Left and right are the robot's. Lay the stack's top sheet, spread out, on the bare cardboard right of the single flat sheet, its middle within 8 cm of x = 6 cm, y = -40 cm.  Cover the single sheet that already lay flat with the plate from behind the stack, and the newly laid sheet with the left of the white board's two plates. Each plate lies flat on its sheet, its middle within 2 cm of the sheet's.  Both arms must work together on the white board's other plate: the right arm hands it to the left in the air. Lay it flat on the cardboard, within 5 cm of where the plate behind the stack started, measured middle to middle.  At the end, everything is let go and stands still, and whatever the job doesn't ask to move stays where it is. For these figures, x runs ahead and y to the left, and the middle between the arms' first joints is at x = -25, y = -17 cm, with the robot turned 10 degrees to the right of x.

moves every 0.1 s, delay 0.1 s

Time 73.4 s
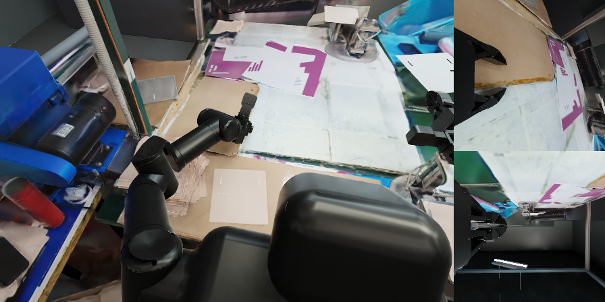C552 R653624403508500600500400500002e656592262 L514700444507567574593522471060e456639337

L490498504
L491498503
L491498503
L491498503
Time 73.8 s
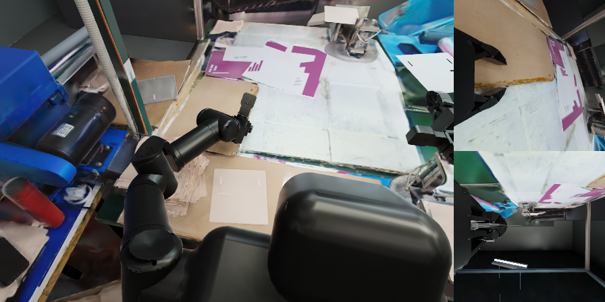C552 R653624403508500600500400500002e656592262 L513700444507567574593522472060e455639337

L494498503
L496498502
L497498502
L498498501
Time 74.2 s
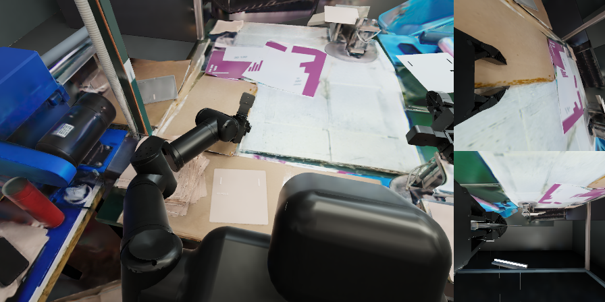C552 R653624403508500600500400500002e656592262 L511700444506567574593523472060e455638337

hold
hold
hold
L502499500
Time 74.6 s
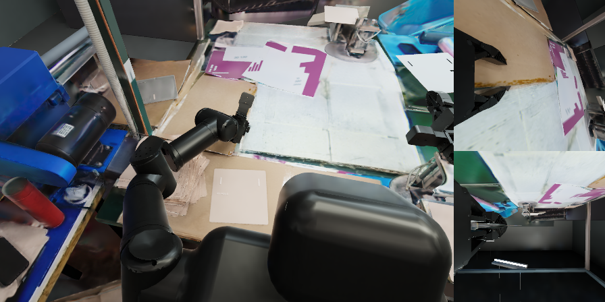C552 R653624403508500600500400500002e656592262 L510700444505567574593523473060e455638337

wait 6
L504498500
L507497500
L508493500
L509490499
L508491506
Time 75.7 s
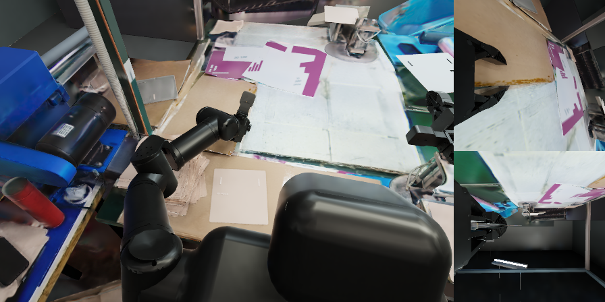C552 R653624403508500600500400500002e656592262 L511698445504566575593524474060e456638338

L508493513
L504497509
L503501507
L504504508
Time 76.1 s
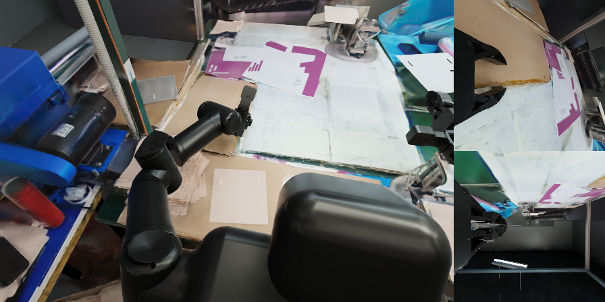C552 R653624403508500600500400500002e656592262 L512695449505566575594523474060e459636339

L505503507
L504504503
L504507500
L504507499
